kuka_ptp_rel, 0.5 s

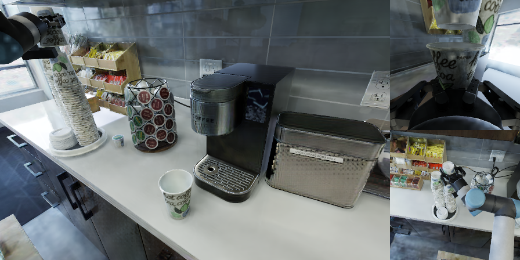R joints -184 -106 97 -11 43 15, 479 284 498, 68 69 24, -71 70 0, 62. Camera 169 -544 457, 71 52 -48, 58 -81 -3

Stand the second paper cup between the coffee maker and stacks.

PTP_REL {A1 -8.77, A2 -8.50, A3 8.20, A4 -12.90, A5 -7.85, A6 13.81}
GRIP(62.0)
